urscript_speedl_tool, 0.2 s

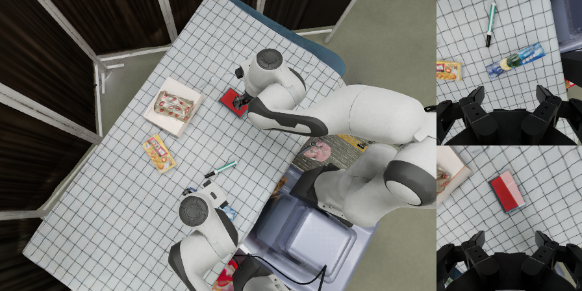R 107 1094 349, -6 100 -5, 92 7 38, 85. L -70 1052 -27, -2 100 0, 63 1 -77, 85. Camera 1283, -1 99 17, 100 1 0

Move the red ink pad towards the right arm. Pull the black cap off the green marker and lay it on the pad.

speedl(in_tool([0.096, 0.003, 0.104, 0.06, 0.00, -0.71]), a=5) # right
rq_move(0) # right
speedl(in_tool([0.086, -0.070, 0.064, 0.01, 0.01, 0.17]), a=5) # left
rq_move(0) # left
